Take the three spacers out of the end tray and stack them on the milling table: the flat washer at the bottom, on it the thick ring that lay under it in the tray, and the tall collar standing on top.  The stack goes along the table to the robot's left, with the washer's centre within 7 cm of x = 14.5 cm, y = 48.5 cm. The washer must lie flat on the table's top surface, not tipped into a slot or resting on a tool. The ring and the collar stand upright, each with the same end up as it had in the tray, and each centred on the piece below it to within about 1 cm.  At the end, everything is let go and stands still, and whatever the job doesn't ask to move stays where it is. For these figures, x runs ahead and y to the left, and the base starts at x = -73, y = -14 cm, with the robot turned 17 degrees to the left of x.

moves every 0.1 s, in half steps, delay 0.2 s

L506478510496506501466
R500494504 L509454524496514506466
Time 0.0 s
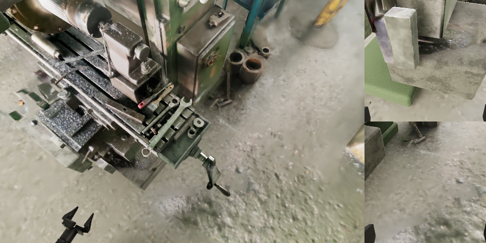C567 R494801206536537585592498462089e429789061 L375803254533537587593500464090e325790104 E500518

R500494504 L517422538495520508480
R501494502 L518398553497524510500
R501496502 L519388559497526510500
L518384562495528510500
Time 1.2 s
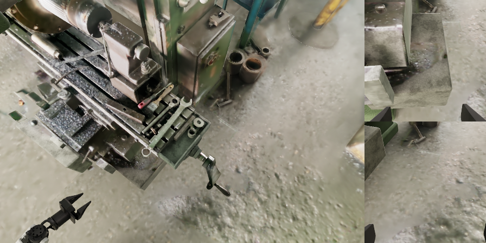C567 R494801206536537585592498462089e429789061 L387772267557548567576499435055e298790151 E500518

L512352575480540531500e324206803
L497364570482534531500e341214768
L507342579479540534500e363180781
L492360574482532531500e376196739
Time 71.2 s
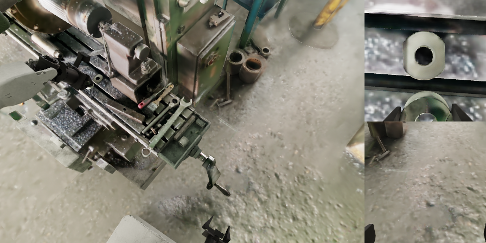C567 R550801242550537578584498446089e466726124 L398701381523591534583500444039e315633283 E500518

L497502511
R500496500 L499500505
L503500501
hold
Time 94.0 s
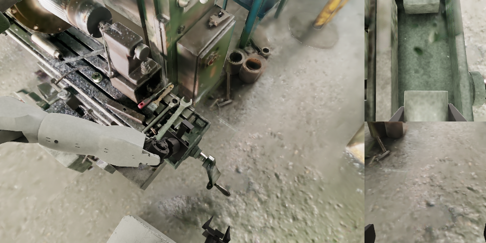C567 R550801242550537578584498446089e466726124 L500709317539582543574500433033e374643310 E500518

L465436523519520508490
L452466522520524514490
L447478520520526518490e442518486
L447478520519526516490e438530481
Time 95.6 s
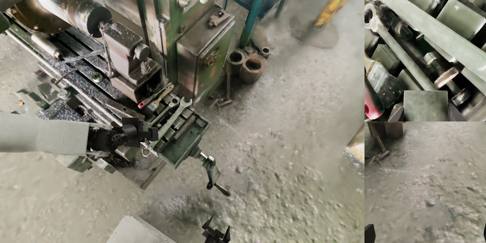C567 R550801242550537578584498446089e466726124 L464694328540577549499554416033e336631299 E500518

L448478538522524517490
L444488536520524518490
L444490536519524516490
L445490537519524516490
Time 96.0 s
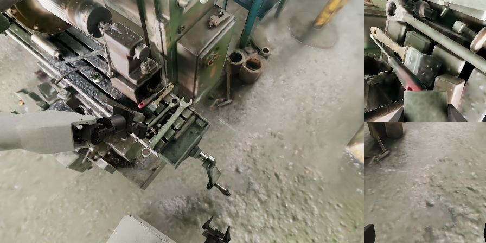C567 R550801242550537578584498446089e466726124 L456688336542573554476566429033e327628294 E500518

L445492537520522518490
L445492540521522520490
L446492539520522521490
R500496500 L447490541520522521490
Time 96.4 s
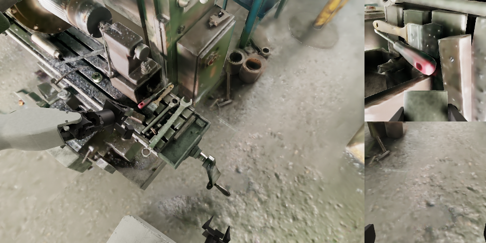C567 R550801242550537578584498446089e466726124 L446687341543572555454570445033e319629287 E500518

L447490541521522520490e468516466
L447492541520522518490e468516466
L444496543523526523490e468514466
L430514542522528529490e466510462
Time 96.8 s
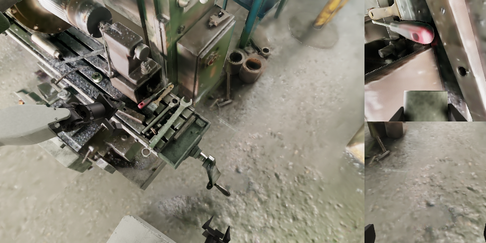C567 R550801242550537578584498446089e466726124 L439685348543569558438569463033e313630282 E500518

L426514544521524527490
L435504543519520524490
L452494540520522521490
L458486544521524520490
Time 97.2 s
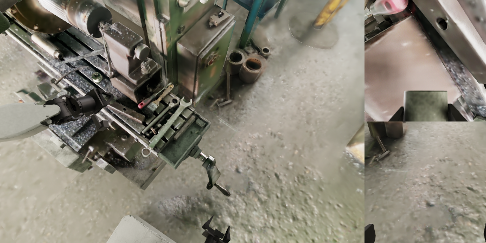C567 R550801242550537578584498446089e466726124 L428687355543569559421560487033e308632276 E500518

L457486545521522520490
L455486546521520520490
L450488549522518522490
R501496502 L452490548522518522490
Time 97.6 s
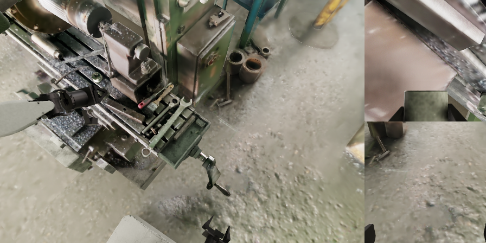C567 R550801242550537578584498446089e466726124 L422688360544567560413550508033e306632273 E500518

R501496502 L458490546521520523490
L459490545521522523490
R500496500 L462490546522520522490
L463492543522520522490
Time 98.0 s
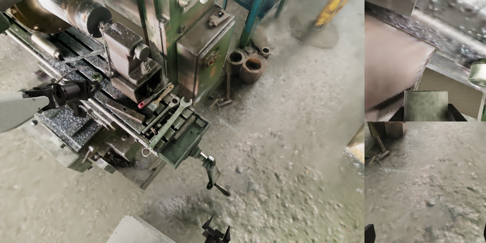C567 R550801242550537578584498446089e466726124 L413687370543565563410530531033e304632271 E500518

L470498544520518521490
L473502549516516519490
L485508549510510513490
R500496500 L495510543507506508490
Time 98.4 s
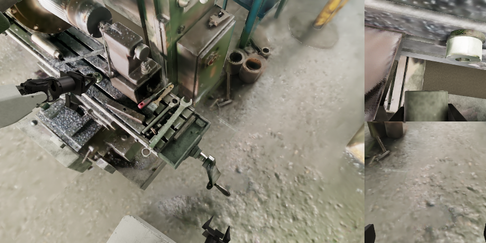C567 R550801242550537578584498446089e466726124 L406687378543562565413511547033e304632271 E500518

L509508530505506504490
L507504524504504502490
L503500517
L500500516503502501490e507510508
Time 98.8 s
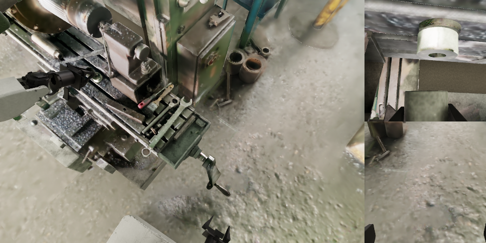C567 R550801242550537578584498446089e466726124 L404689386543562566415504552033e306633274 E500518

L502500515504502502490e507510508
L503508517
L502520515500504504490
L504520514
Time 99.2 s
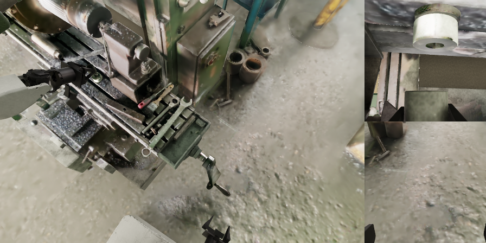C567 R550801242550537578584498446089e466726124 L405688388543560567415503553033e307633275 E500518

L504502511501502502490
L502492511
L501488506
L501488506
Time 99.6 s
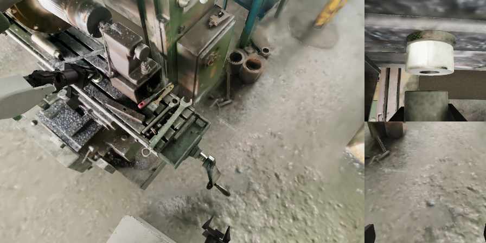C567 R550801242550537578584498446089e466726124 L405693390543563565416501554033e309634277 E500518

L501488506
L501488506
L502490503
L504490502
L501492502
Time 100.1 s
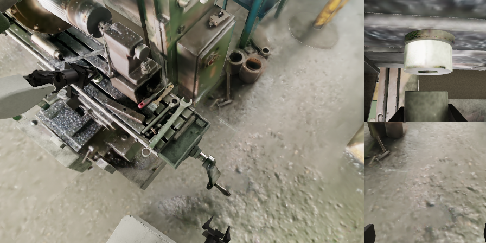C567 R550801242550537578584498446089e466726124 L405693390543562565416501554033e309634277 E500518

L501494502
L501494502
R500496500 L500496500
L500496500
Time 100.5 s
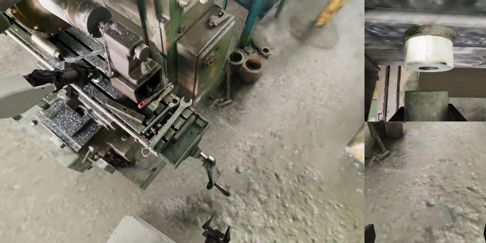C567 R550801242550537578584498446089e466726124 L405693390543562566416501554033e309634277 E500518

hold
L500496500
L500496500
L500496500
L500496500
R500496500 L500496500
R500496500 L500496500
hold
R501496502
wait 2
R500496500
R500496500
L498504501
L496510500
L496510500
L496516498
L498520497
R502496499 L500518496
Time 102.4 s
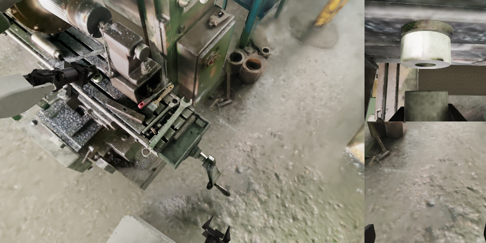C567 R550801242550537578584498446089e466726124 L405692391543561567416501554033e309634277 E500518

R500496500 L500516496
L498516497
L498518497
L498516497
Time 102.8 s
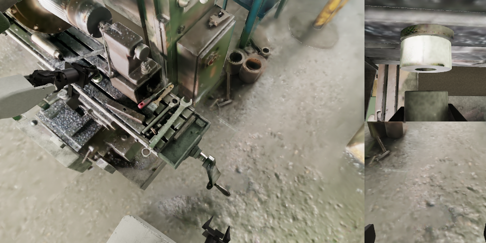C567 R550801242550537578584498446089e466726124 L405693391543560567416501554033e309634277 E500518

L500512496
L500508496
L501506497
L498508497
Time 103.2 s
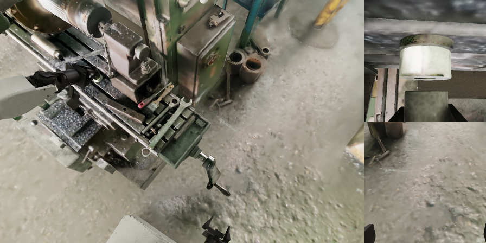C567 R550801242550537578584498446089e466726124 L405695391543561567416501554033e309635278 E500518

L499506498
hold
hold
L500496500
L500496500
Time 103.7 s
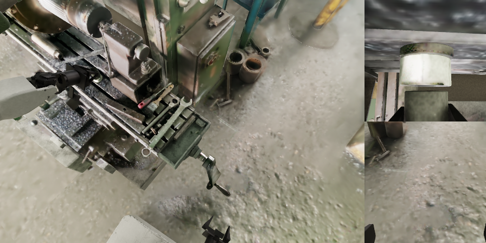C567 R550801242550537578584498446089e466726124 L405696391543561566416501554033e310635278 E500518

R502496499 L500496500
R500496500 L500496500
L500496500
L500496500
L500496500
L500496500
L500496500
L500496500
L500496500
L500496500
L500496500
L500496500
L500496500
hold
hold
hold
L500498500
L499500498
L501502497
L500504500
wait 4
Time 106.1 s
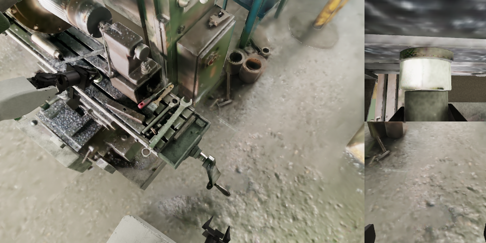C567 R550801242550537578584498446089e466726124 L405697391543561566416501554033e310635278 E500518

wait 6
L500496500
L499496498
hold
R500496500 L500496500
hold
R500496500
hold
L502496499
L500496500
hold
R501496502
hold
hold
R500496500 L500496500
hold
L500496500500500500532
L500496500500500500532
L500496500500500500528
R500496500 L500496500500500500508
hold
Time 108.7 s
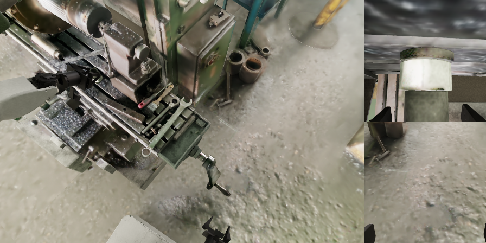C567 R550801242550537578584498446089e466726124 L405697391543561566416501554059e310635278 E500518

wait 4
L493486488
L486478476
L476462461
L459452455
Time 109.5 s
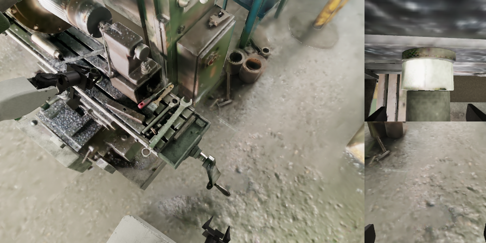C567 R550801242550537578584498446089e466726124 L405697390544561566416501555063e309635277 E500518

L448438445
L446426437
L464448459
L480478486
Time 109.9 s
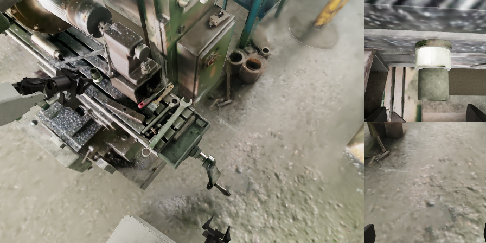C567 R550801242550537578584498446089e466726124 L399689379544562565417501555063e302632268 E500518

L496496500
L506498499
L504498500
L500496500
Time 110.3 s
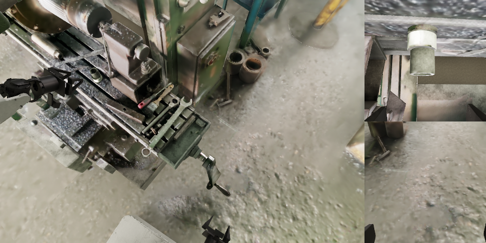C567 R549801242550537578585498447089e467726124 L394684376543561567416500554063e297630262 E500518

L497496499
L497496499
L498496501
L498496501
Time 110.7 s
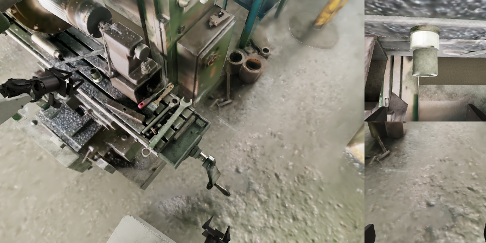C567 R549801242550537578585498447089e467726124 L394684376543561567416500554063e298630262 E500518

L500496500
hold
hold
L500496500
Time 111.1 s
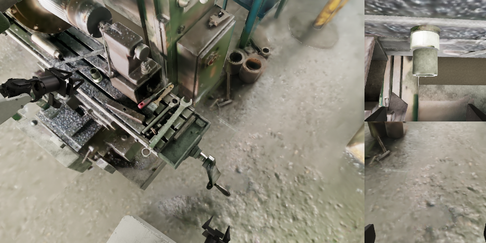C567 R549801242550537578585498447089e467726124 L395684376543561567416500554063e298630262 E500518

hold
hold
hold
L500496500
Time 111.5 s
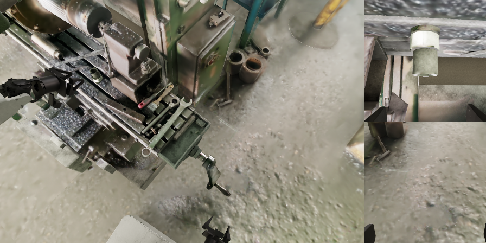C567 R549801242550537578585498447089e467726124 L395684376543561567416500554063e298630262 E500518

L500496500
L500496500
hold
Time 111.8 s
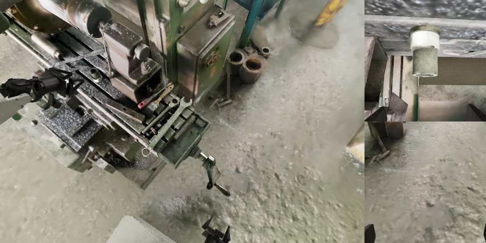C567 R549801242550537578585498447089e467726124 L395684376543561567416500554063e298630262 E500518

hold
hold
L500496500
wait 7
L500496500
done
